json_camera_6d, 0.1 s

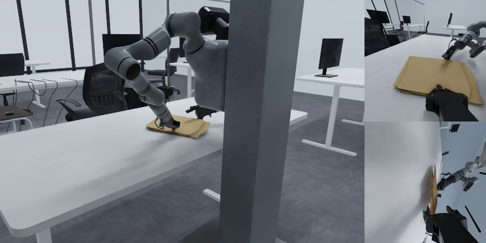R 38 -24 1427, -91 34 -25, -15 -81 -56, 64. L -40 31 1345, 25 39 89, 94 11 -31, 0. Camera 445, 0 -96 -29
{"right": {"position": [0.038, -0.024, 1.427], "rotation": [0.392, 0.472, -0.790, -0.154, -0.813, -0.562], "gripper": 0.064}, "left": {"position": [-0.040, 0.031, 1.345], "rotation": [0.216, -0.913, 0.345, 0.945, 0.106, -0.310], "gripper": 0.000}}

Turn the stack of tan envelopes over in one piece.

{"right": {"position": [0.040, -0.022, 1.424], "rotation": [0.400, 0.469, -0.787, -0.153, -0.813, -0.562], "gripper": 0.064}, "left": {"position": [-0.041, 0.035, 1.344], "rotation": [0.215, -0.909, 0.358, 0.946, 0.102, -0.308], "gripper": 0.000}}
